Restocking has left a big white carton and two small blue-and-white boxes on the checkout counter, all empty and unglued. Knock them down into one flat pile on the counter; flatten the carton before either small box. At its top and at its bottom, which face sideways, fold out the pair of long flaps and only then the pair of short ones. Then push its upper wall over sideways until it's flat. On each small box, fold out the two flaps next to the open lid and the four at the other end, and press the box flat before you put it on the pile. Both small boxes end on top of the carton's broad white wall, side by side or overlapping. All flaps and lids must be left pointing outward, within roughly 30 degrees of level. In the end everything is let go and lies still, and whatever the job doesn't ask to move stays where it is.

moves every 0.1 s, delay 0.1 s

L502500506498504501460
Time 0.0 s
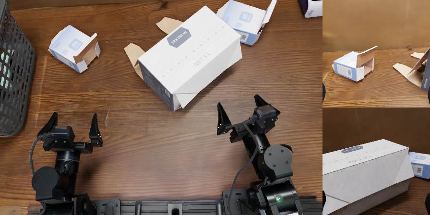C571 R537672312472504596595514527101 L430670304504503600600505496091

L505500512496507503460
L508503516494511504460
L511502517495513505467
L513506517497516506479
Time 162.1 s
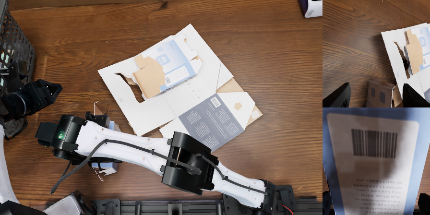C571 R444697280503600499600497502087 L413669321531574560586451517051

R498497501500498501500
R498495502
R498496504
R500498503
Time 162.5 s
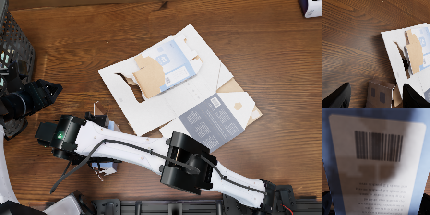C571 R443696280502600500600498502087 L413669321531574560586451517051

R500499503
R500499503
R500499503
R500499503
R500499502
hold
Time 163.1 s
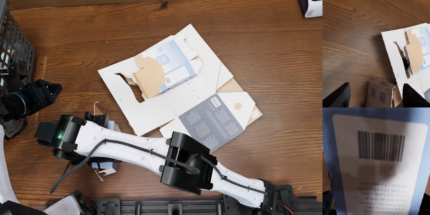C571 R443696280502600500600498504087 L413669321531574560586451517051

R500499501500499500460 L500500500500500500510
R500499501500500500460 L500500500500500500510
R500499501500500501460 L500500500500500500505
R501500501500500500460
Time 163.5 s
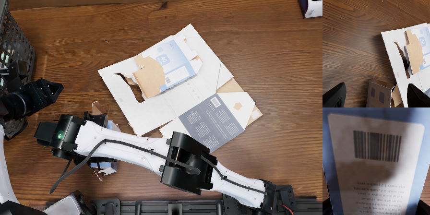C571 R443696280501600500600499505061 L413669321531574560586451517060

R503500500500500499460
R502500500500500499460
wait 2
R501492503501501502490
R501484505501502504490
R506470504501502504490 L502504500
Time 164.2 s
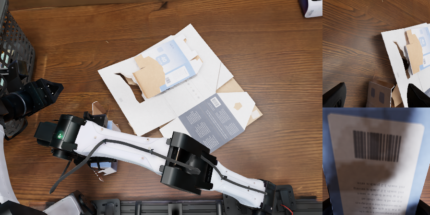C571 R443696280501600500600499505061 L413669321531574560586451517060

R510456503501501504490 L504507499500500498500
R510442501502501506490 L505511498499501497500
R500447502503500509490 L506512496498501497500
R506450504503501511490 L520512496503505498500
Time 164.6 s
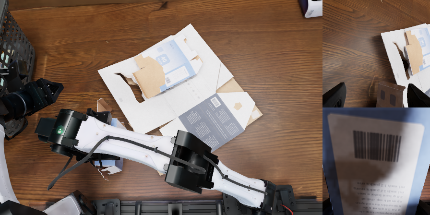C571 R447687281504600499600496503061 L413670321531574560585451516060

R515456506503502511490 L534511497508510500500
R519463505502503509490 L536509494507510500500
R523470511501507507490 L537505494508510500500
R529480516500511504490 L536506496508510500500
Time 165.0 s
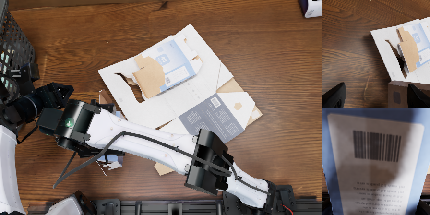C571 R453677283497600501600503500061 L421671321535568565588452503060

R533487519498513502490 L538508495508510500500
R534487520498515504490 L537509494507510501500
R534486520499516507490 L535511494507509501500
R535486519500516509490 L534511494507509502500
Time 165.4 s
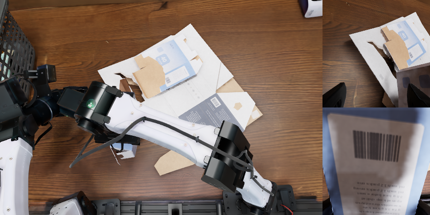C571 R464677291499600500599501487061 L433671321541561568589456486060

R524487511500512507490 L523512494503505501500
R524488510500512507490 L523512494503505502500
R526491513499513507490 L526511496505506502500
R533491517499515507490 L532512495506508503500
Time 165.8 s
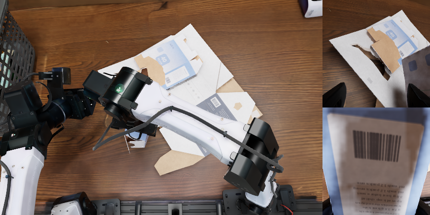C571 R474676297494600500596506474061 L441672321546555570588459474060

R523490512500512507490 L521512495503505502500
R522490511501511507490 L521512495503505502500
R525491513500512507490 L524511496505506502500
R533491517500515507490 L531512495507508503500
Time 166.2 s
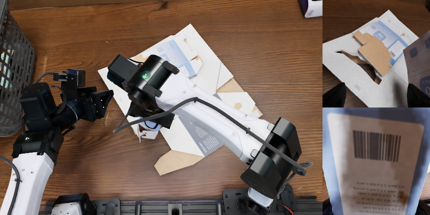C571 R483675303491600501592509462061 L450672321551550570586464463060

R535490521501516508490 L532517495506508503500
R534490520501515508490 L532522495504508504500
R533491519500515508490 L531526495502508504500
R532492519500514508490 L530525496503508505500
